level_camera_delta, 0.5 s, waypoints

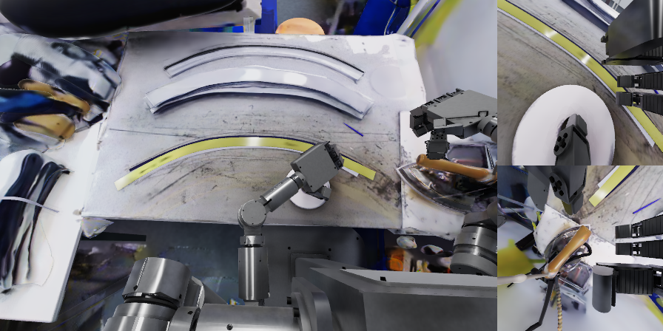R 478 557 256, 20 91 -37, -33 -29 -90, 72, tips -59 -52 145, -79 -133 144, -56 -154 142, -6 -90 63. L 194 705 229, -11 99 11, 50 -4 87, 70, tips -58 73 136, -72 151 129, -50 178 130, -11 105 32. Camera 747, -2 94 33, 100 2 0

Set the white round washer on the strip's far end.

R600522471495540513498t500498499i501502499m501503499r500500501 L500500500500500500503t500500500i500500500m500500500r500500500
